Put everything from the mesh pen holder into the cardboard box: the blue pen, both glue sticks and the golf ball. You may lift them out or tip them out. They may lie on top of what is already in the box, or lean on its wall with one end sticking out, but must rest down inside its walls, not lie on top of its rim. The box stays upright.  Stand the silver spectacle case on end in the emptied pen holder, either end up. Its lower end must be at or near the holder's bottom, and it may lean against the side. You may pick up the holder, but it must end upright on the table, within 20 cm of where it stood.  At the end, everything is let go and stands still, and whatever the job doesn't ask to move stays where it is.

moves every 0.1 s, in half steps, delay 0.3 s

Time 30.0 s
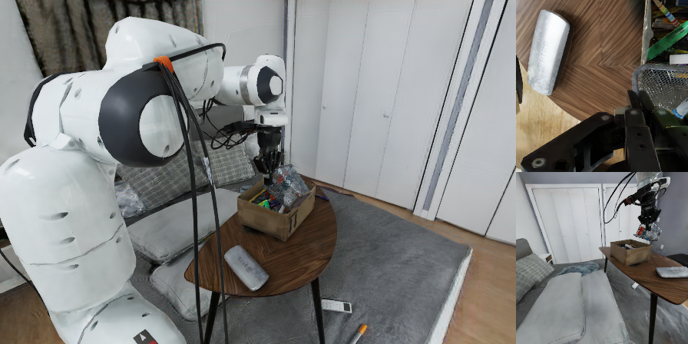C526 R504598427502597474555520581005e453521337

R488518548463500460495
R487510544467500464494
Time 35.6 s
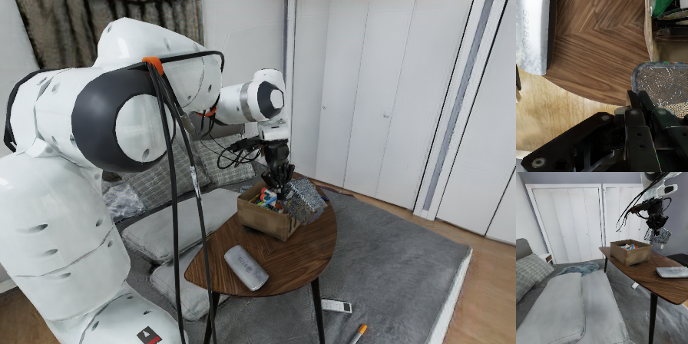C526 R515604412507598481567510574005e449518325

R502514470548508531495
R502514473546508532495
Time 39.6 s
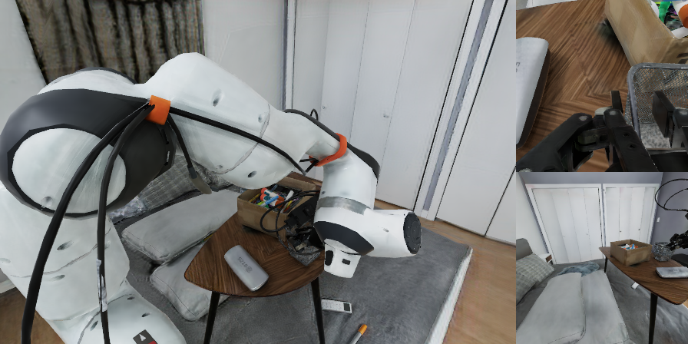C526 R521622396453557567576488564032e459519316

R443448432488506503513
R434466449488506503510
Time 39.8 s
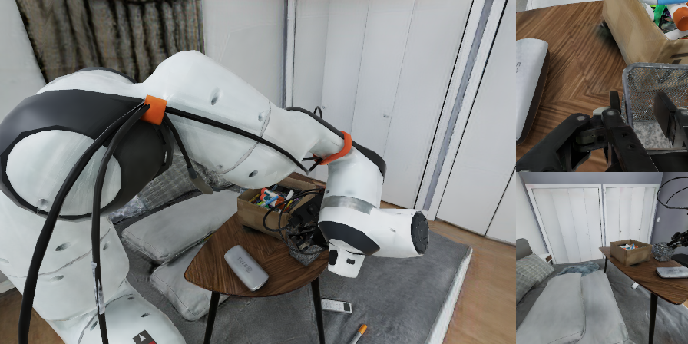C526 R524619393453557568576487564041e458518314

R420498456488506503514
R417528458488506503513
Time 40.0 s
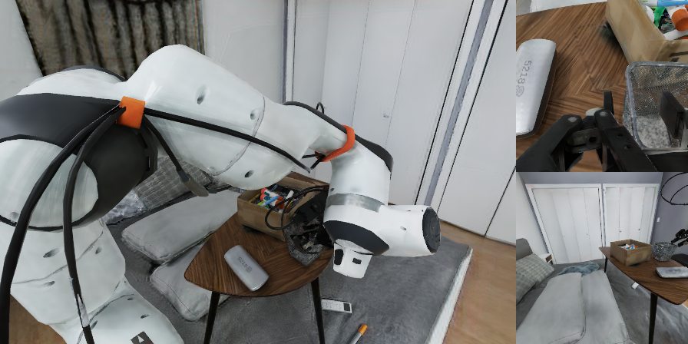C526 R523614388453558567577489563054e455518310

R434538466488508500510
R436554467487508499507
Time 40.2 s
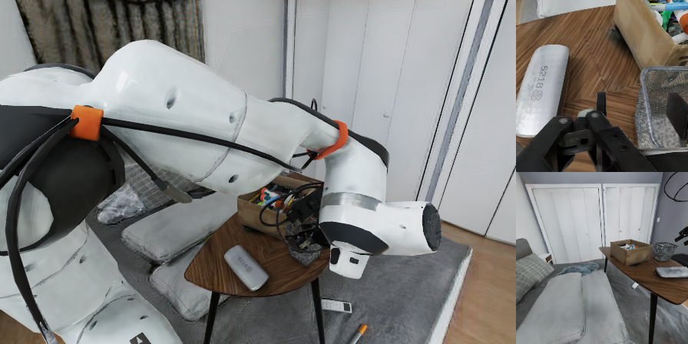C526 R519612386452558566577491563058e451518305

R438562466486508497507
R448554471486508497505
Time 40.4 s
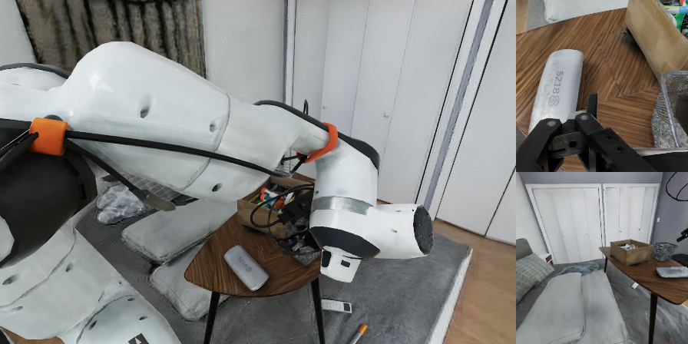C526 R513614383452558566577493563068e448518302

R450552470486508497513
R454548472488508496513
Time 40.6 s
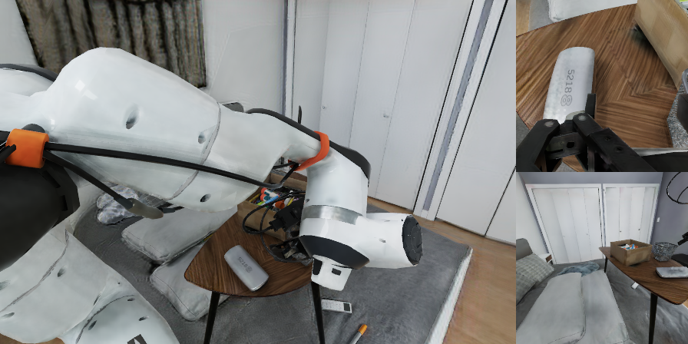C526 R510618381452559565578495562075e446518300

R457546473488508496510
R461542475490508495500
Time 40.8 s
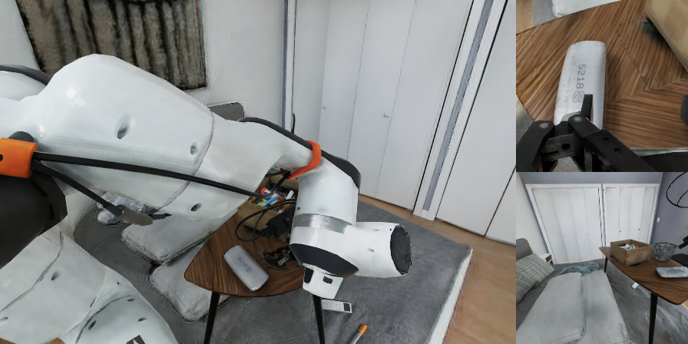C526 R507621380452559565578496562076e445519299

R466536477490506495500
R472530478490506495500
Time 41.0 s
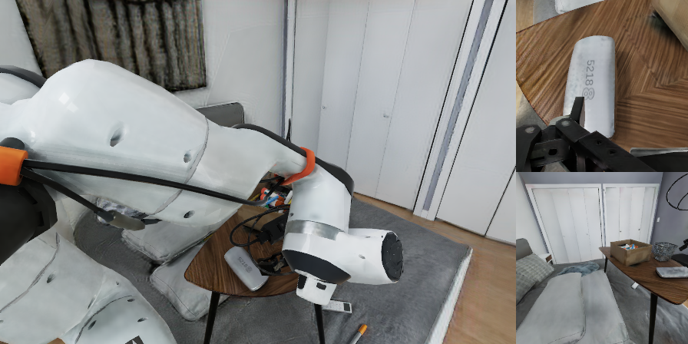C526 R504625379452560564579498561088e443519298

R475526480491504494500
R479524482491504494500
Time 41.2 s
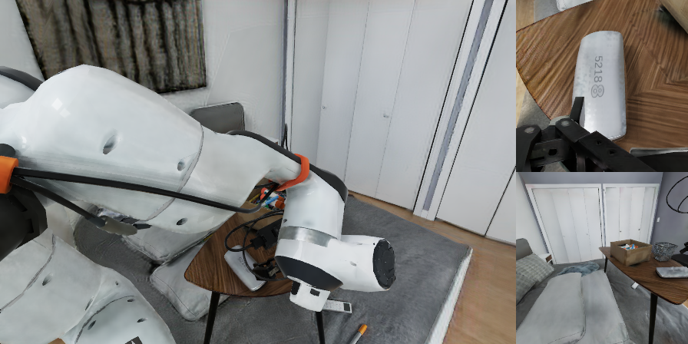C526 R502627378452560564580498561088e442519297

R480524484491504494500
R482524483491504494500
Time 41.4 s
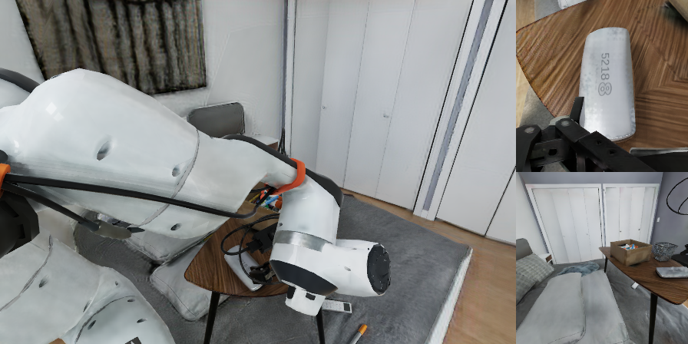C526 R500629377453561564580499560088e441519296

R482524483491504494500
R486520485491504494500
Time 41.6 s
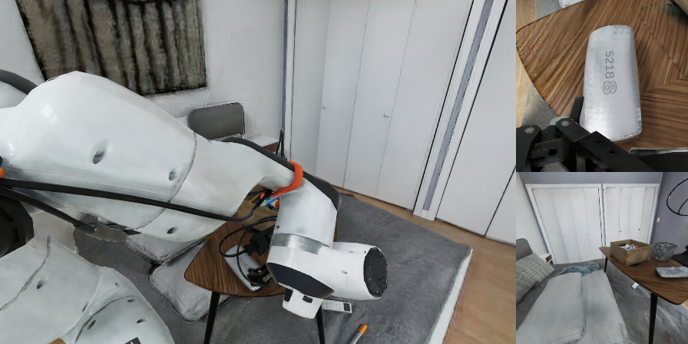C526 R499630376453561564580500560088e441519296

R489516486491502494500
R492512488493502493500
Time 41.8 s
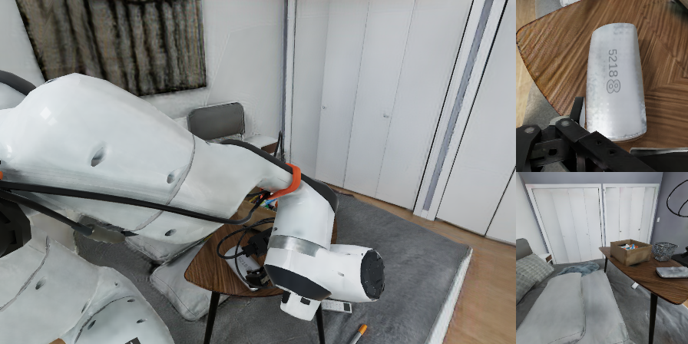C526 R498631376453561564580500560088e440519296

R494510490493502493500
R494510490493502493500
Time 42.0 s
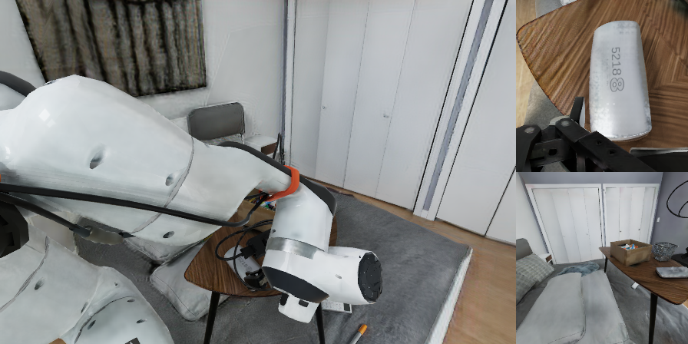C526 R498632375453561564580500559088e440519296

R494510490493502493500
R495506492494502494500
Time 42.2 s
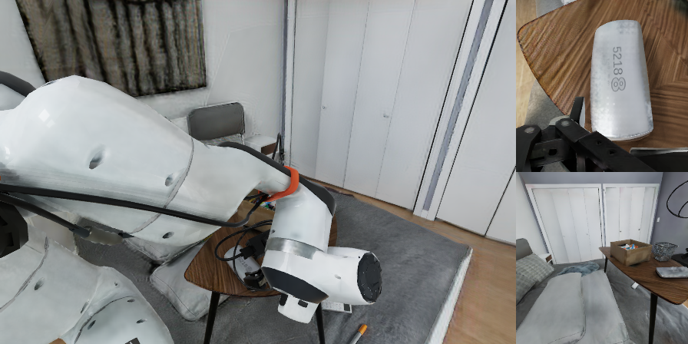C526 R497632375453561563580500559088e440519296

R494502494
R498500497
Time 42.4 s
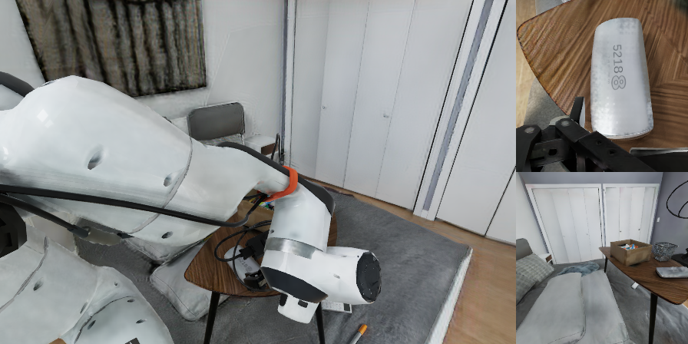C526 R497632375453562563580500560088e440519295

hold
hold
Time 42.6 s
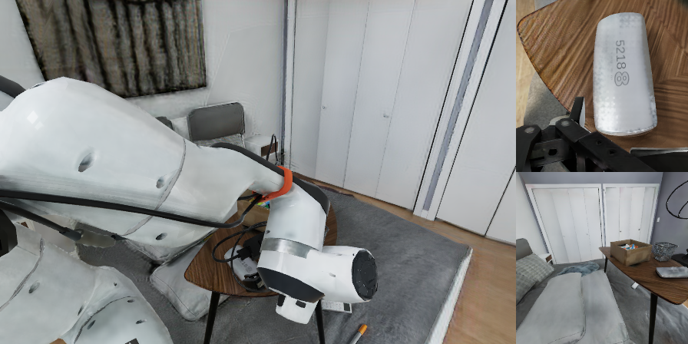C526 R497633374455564562581500559088e438520295

hold
hold
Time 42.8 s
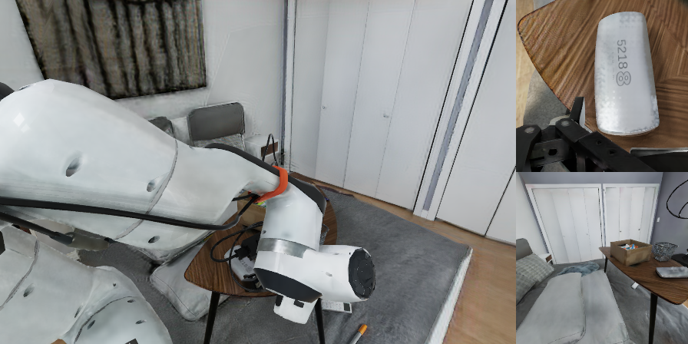C526 R497633374455565562581499559088e437520294

hold
R498516504
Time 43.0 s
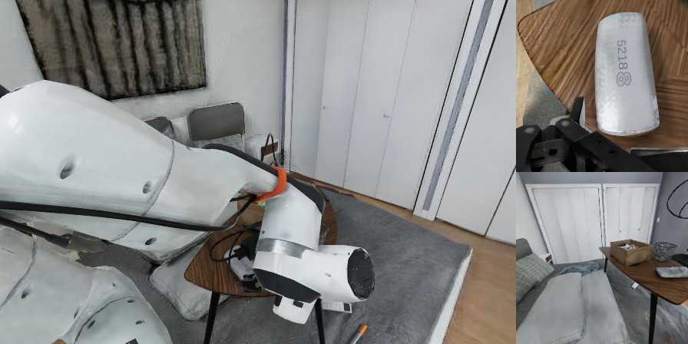C526 R497633374456565562581499559088e437520293

R494528506
R489542509
R488550515
R487552520
R488550522
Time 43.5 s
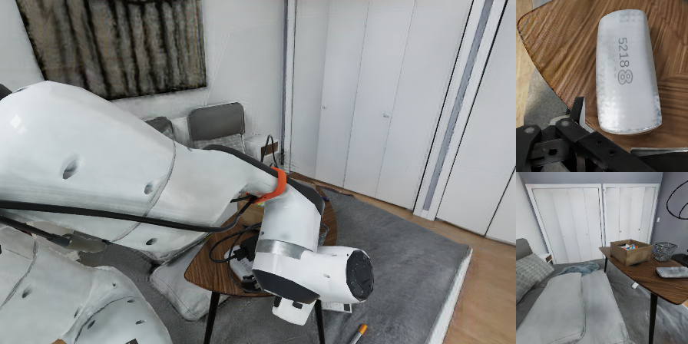C526 R496635374456565561581500558088e437520294

R489542524
R490536525
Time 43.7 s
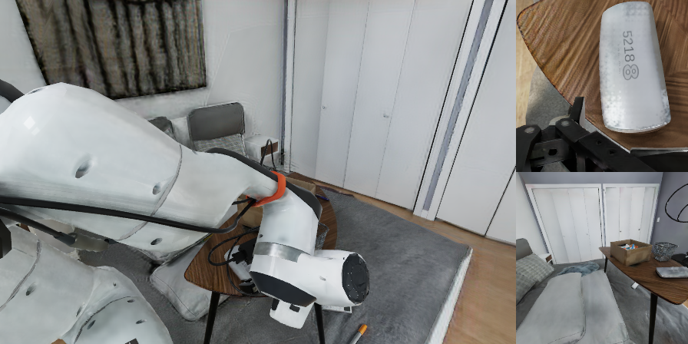C526 R495638374456566561581501558088e439519295

R495524522
R498516520506498498500
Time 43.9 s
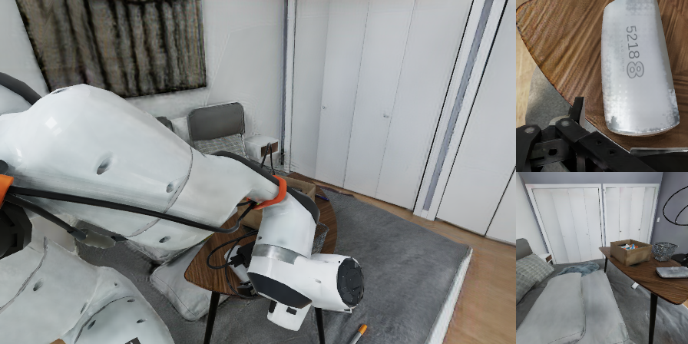C526 R493641375455566561581502558088e441519297

R502510515506498498500
R504506514506498498500
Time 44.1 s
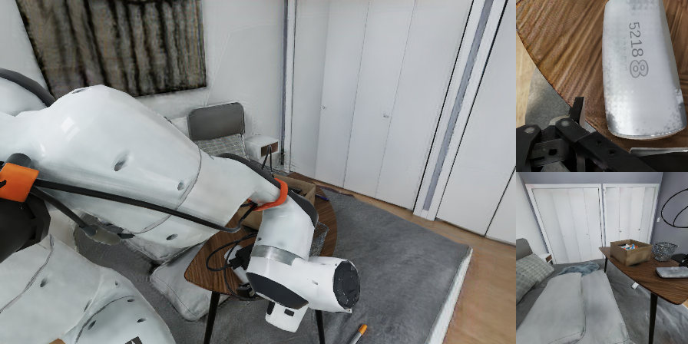C526 R492643376455566561581502558088e442519298

R504506514506498498460
R504504514506498498460
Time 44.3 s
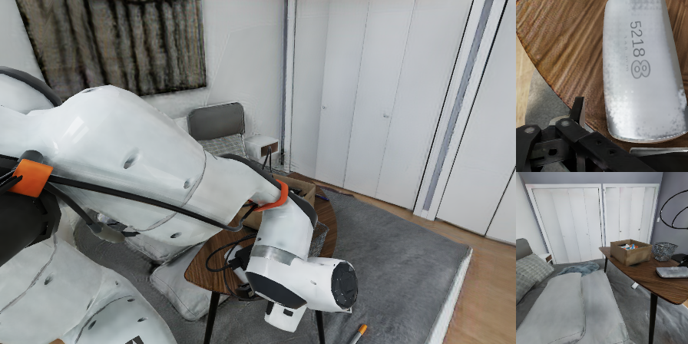C526 R492644376455566560581502558088e443519298

R504506510503498498460
R504504507502498499460
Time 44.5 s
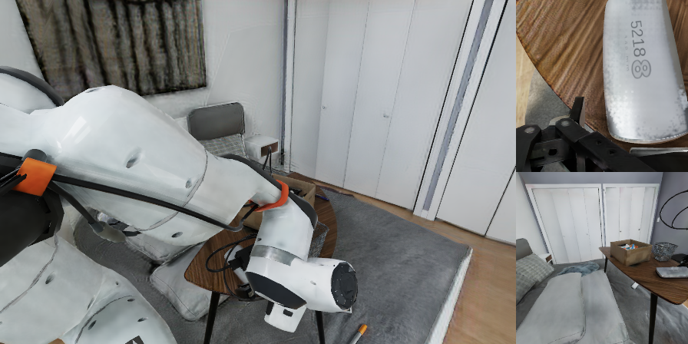C526 R492644377455565561581501559084e443519299

R505502504500500500460
R504502502500500500460
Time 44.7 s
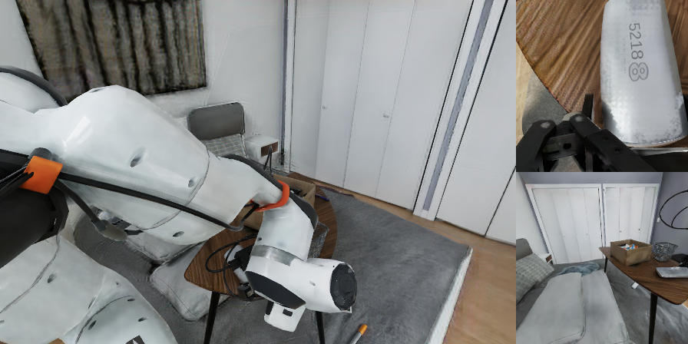C526 R492644377455565561581500559069e444518299

R508476495499500498460
R512450490
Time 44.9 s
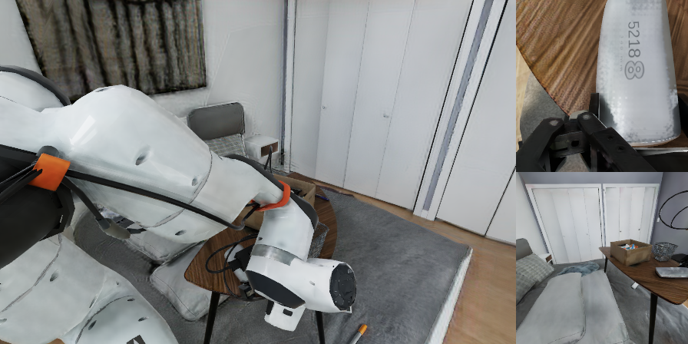C526 R492644378455565562581500559065e445518300

R528418499484500489490
R537390510472502482490
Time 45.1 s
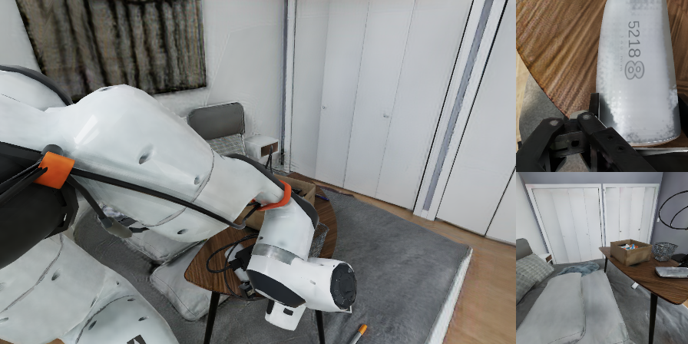C526 R493644378455565562581500559065e445518300

R525402510476502485490
R510426505484502489490
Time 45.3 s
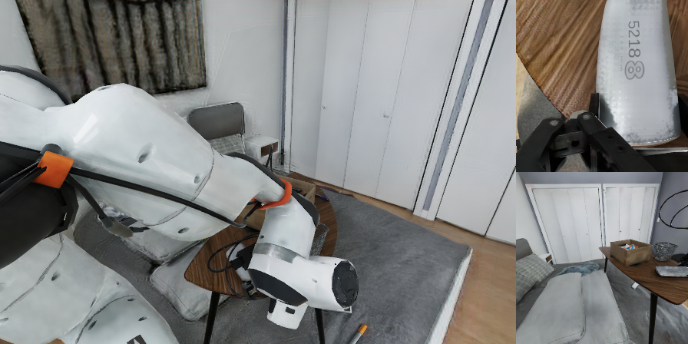C526 R495643378456567560580499560065e443518299

R496458490491504496490
R493480481493504500490
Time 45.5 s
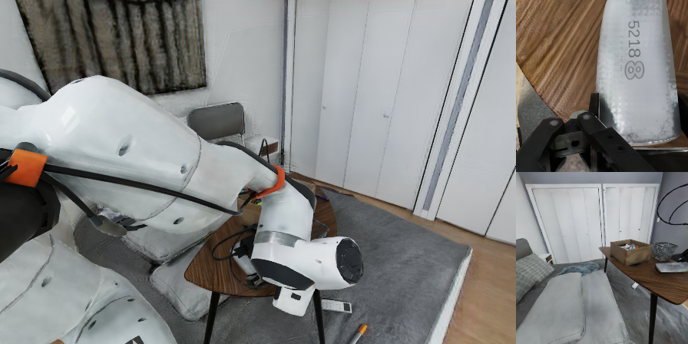C526 R499635381459573555580499560065e440519297

R492488479494504502490
R490490480494502502490
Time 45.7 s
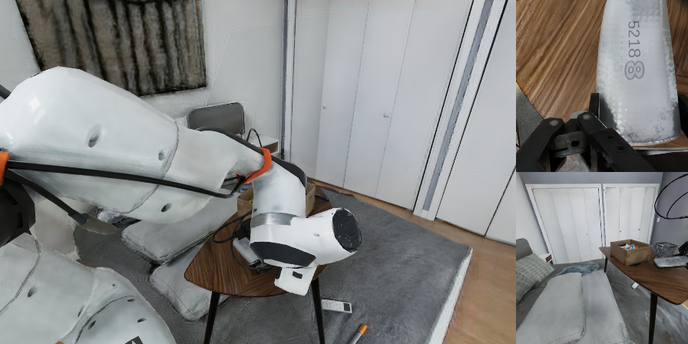C526 R499632382461574555580497560065e437519295

R488488484
R487488491
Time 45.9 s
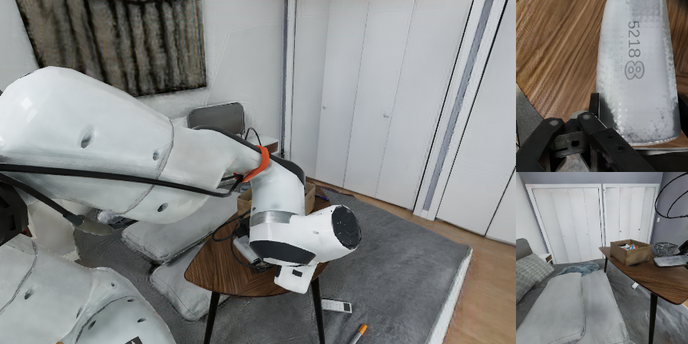C526 R500632382462575554580498560065e436520295

R490492495
R494496499
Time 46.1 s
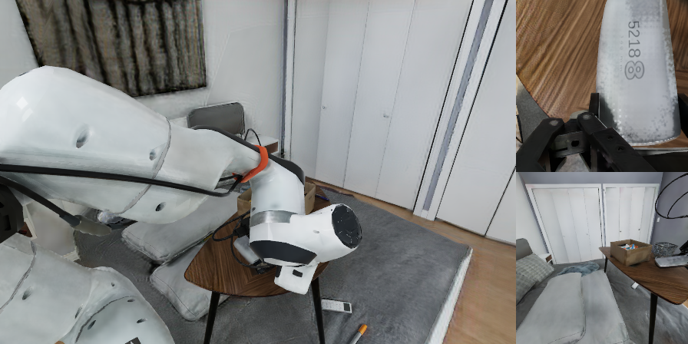C526 R499631380462576553580499560065e435520295

hold
hold
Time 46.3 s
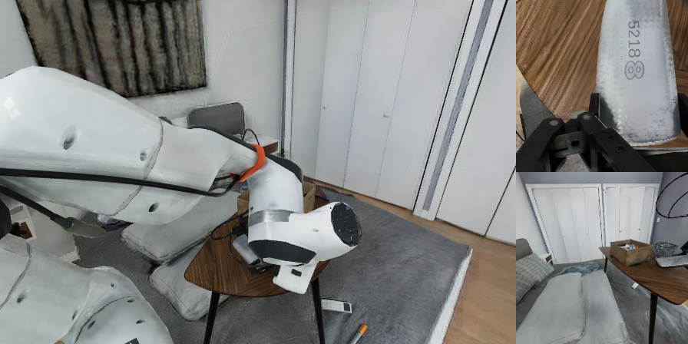C526 R499630380462576553581499559065e434520294

hold
hold
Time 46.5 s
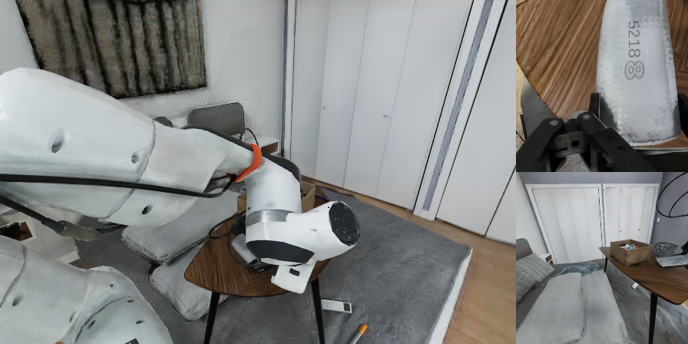C526 R498630379462576553581499559065e433520293

hold
hold
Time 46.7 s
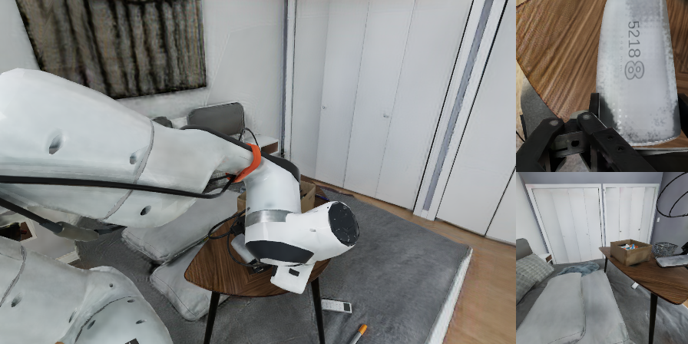C526 R498630379462576553581500559065e433520293

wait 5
R522468512486500490490
R538436523474500481490
R554406532463502471490
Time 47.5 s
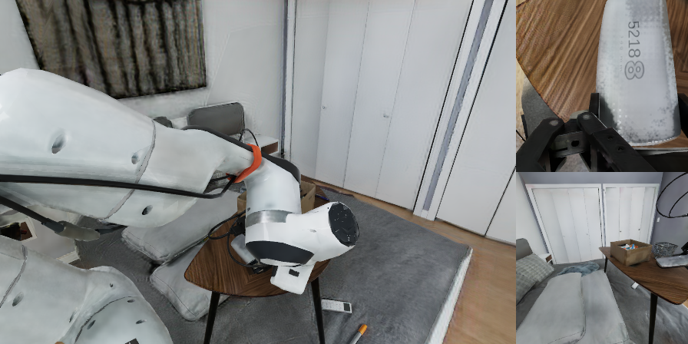C526 R498630379461576553581500559065e433520293

R558388539458502468490
R559382536457502466490
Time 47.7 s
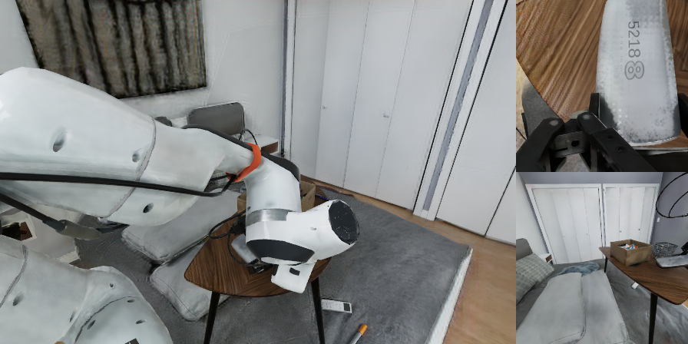C526 R500629380463579549580500560065e432520294

R558382532455502467490
R562386530455504467490
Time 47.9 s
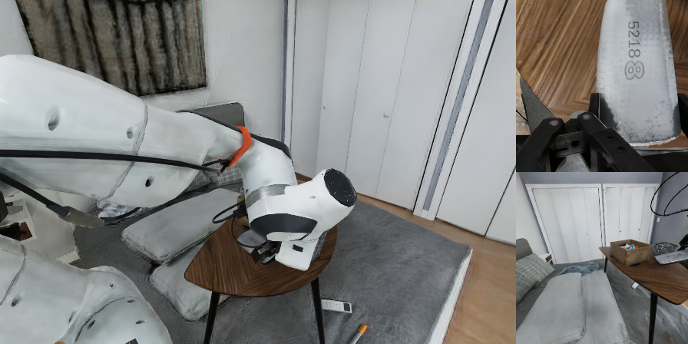C526 R504621383470587540580500560065e431520296

R564388530454504468490
R568394532454504468490
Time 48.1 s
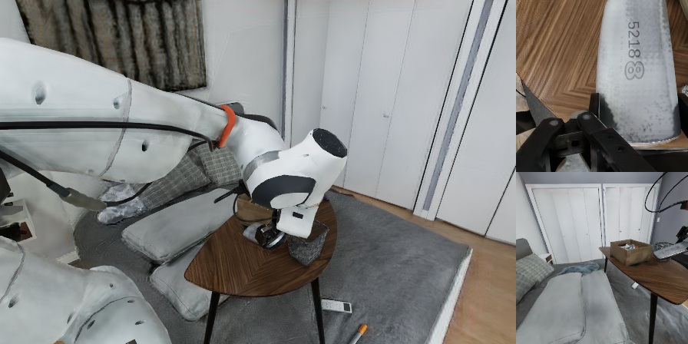C526 R508613386478593530580499561065e429520297

R569398537454504468490
R567410538455504470490
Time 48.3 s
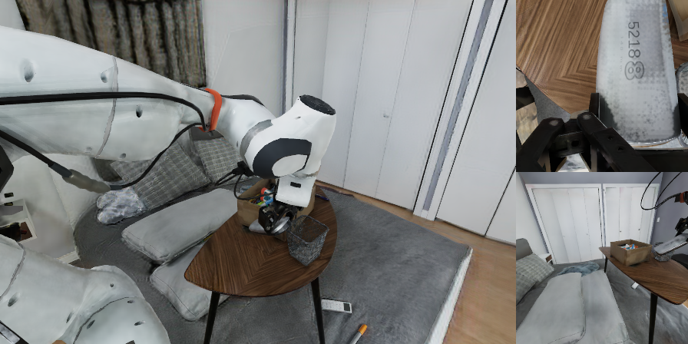C526 R512604388487597519580498560065e429519300

R565418539455504470490
R561434537455504470490
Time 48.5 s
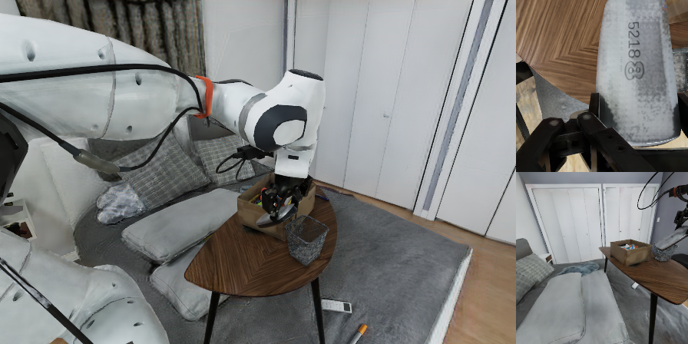C526 R516597389496600508580499560065e430519304

R556444536454502468490
R550458534455502467490
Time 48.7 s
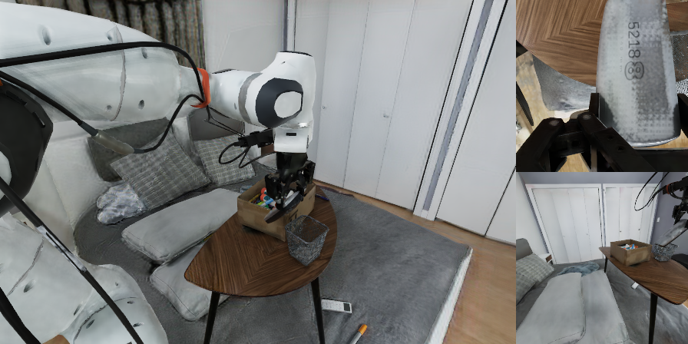C526 R519592391502600499580499560065e432518308

R542470532459502469490
R532478527470502479490
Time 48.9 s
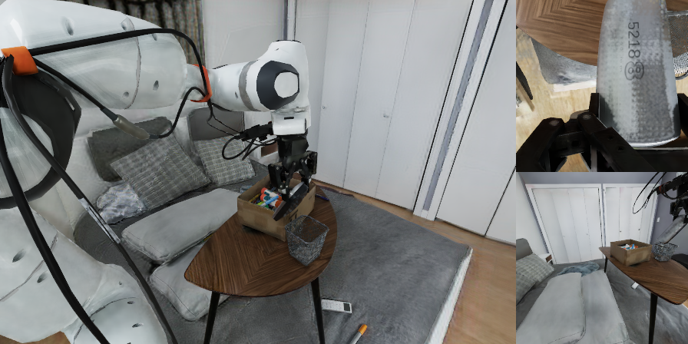C526 R524587393513598484580500560065e436517314

R527484523474502481490
R525486520475502480490
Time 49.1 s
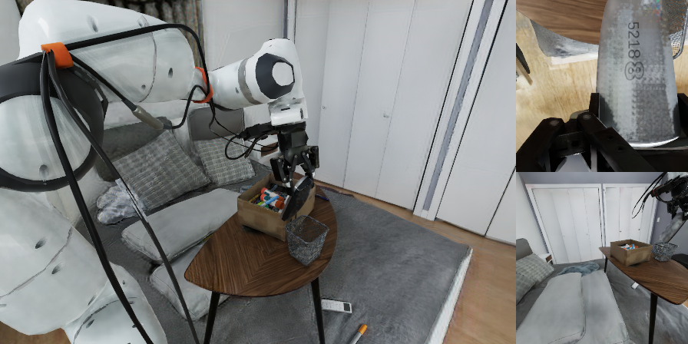C526 R526585394519595475580500560065e439517317

R525486520474500478490
R515488519480500484490
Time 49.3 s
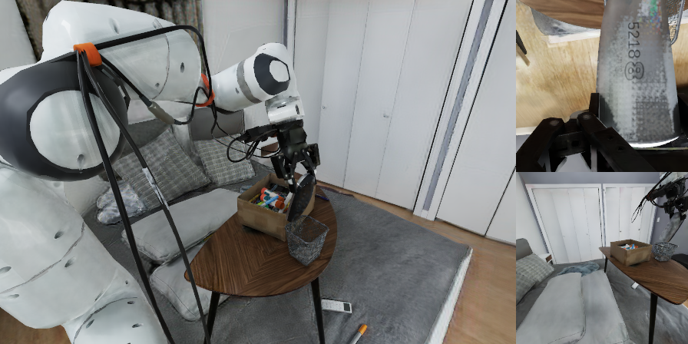C526 R528585395524591467580500560065e442517321

R513490520480500484490
R513488520479500482490
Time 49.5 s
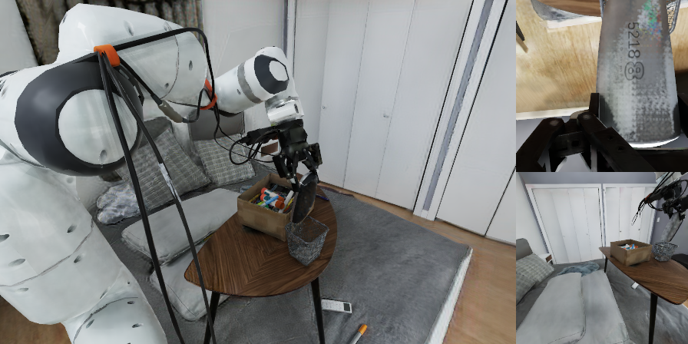C526 R530584396529587461580501559065e444518324

R513488520480500484490
R507490522488498489490
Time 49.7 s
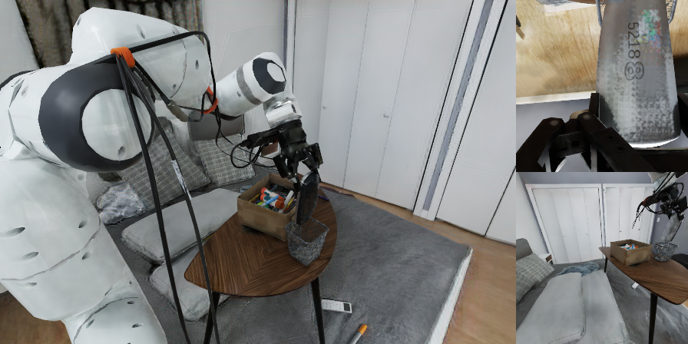C526 R531584396533583454581501559065e446518327

R501492521494498494490
R498488515
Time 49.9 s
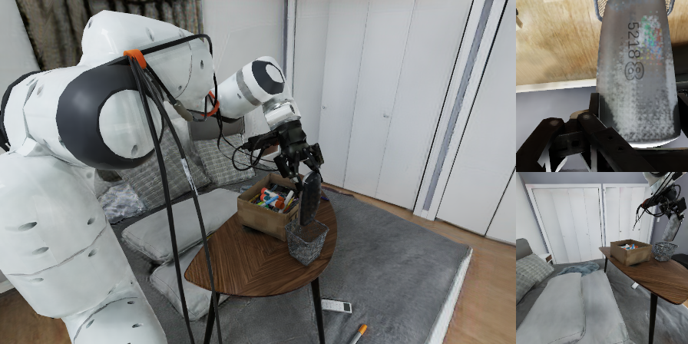C526 R532584396535580451581501559065e448518329

R496486512
R494486513
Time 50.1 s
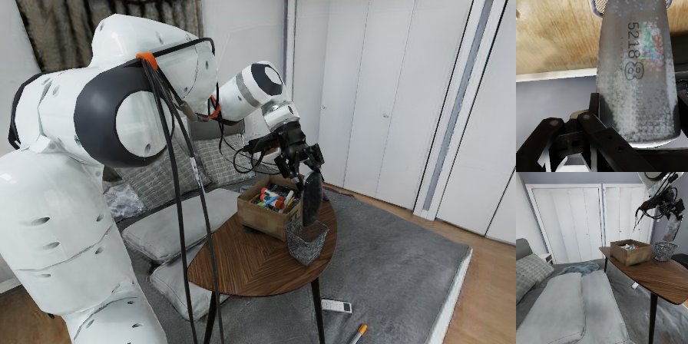C526 R533584397537577448581501559065e449519330

R494488513
R493490512
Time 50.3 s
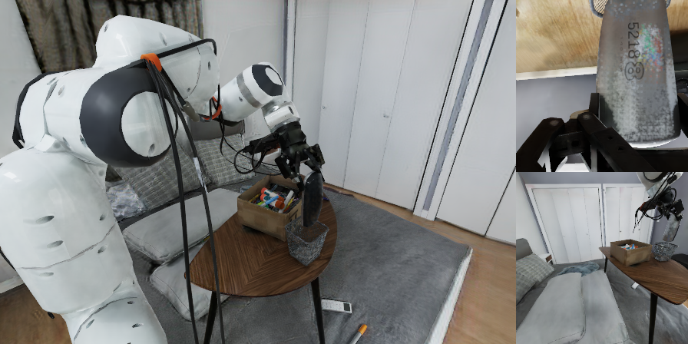C526 R534585397537577447581501559065e450519331

R495496508
R499498506
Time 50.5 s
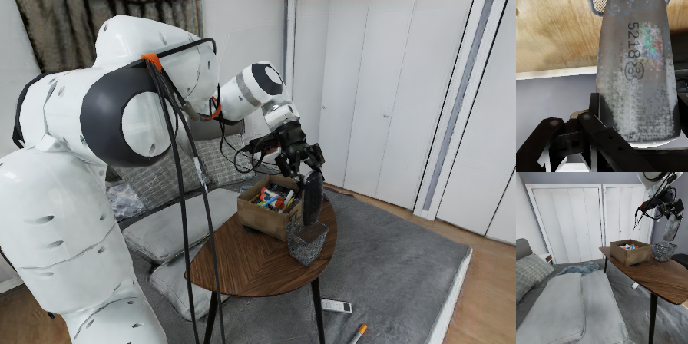C526 R534584398538576448581501559065e450519331

hold
hold
